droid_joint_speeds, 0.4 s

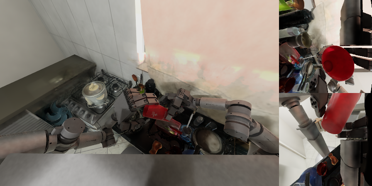R joints 129 -71 38 113 31 -65 -104, 285 -138 417, -77 50 -39, -43 4 90, 45, tips -104 -27 156, -139 -105 135, -102 -111 137, -51 -80 42, -34 -101 42. L joints -124 -119 47 8 100 -102 -3, 302 -37 441, 27 -81 -53, 70 -21 68, 93, tips -107 36 153, -151 135 145, -129 156 148, -46 83 41, -29 103 40. Torso joints 119. Base. Camera 36 1 893, 66 1 -75, 1 -100 -1

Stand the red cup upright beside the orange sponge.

[0.00, 0.00, 0.00, 0.00, 0.00, 0.00, 0.01, 0.79, 0.000, 0.000, 0.000, 0.000, 0.000, -0.003, 0.003, 0.003, 0.004, 0.000, 0.000, 0.000, 0.000, 0.000, 0.000, 0.02, -0.03, 0.21, -0.01, -0.20, -0.02, 0.00, 0.63, 0.001, 0.007, -0.003, 0.019, -0.021, -0.007, 0.032, -0.038, -0.004, 0.000, 0.000, 0.000, 0.000, 0.000, 0.000, 0.001, 0.000, 0.000, 0.000]
